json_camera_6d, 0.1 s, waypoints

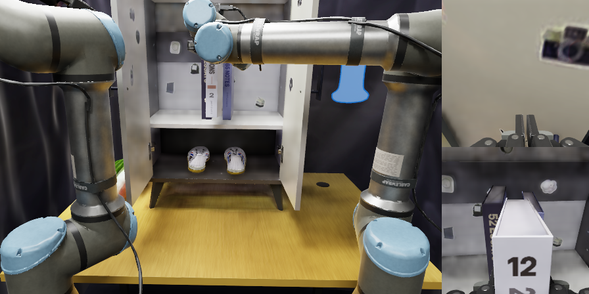R -24 -302 1035, 10 -2 100, 100 3 -10, 38. L -324 -349 893, 84 43 34, 24 27 -93, 6. Camera 585, 1 -96 -28
{"right": {"position": [-0.024, -0.302, 1.035], "rotation": [0.023, -1.000, -0.019, 0.995, 0.025, -0.096], "gripper": 0.038}, "left": {"position": [-0.324, -0.349, 0.893], "rotation": [0.493, -0.861, -0.128, 0.238, 0.274, -0.932], "gripper": 0.006}}

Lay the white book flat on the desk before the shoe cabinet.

{"right": {"position": [-0.004, -0.272, 0.938], "rotation": [0.060, -0.996, 0.062, 0.987, 0.050, -0.150], "gripper": 0.000}, "left": {"position": [-0.324, -0.349, 0.892], "rotation": [0.493, -0.861, -0.127, 0.237, 0.273, -0.932], "gripper": 0.006}}
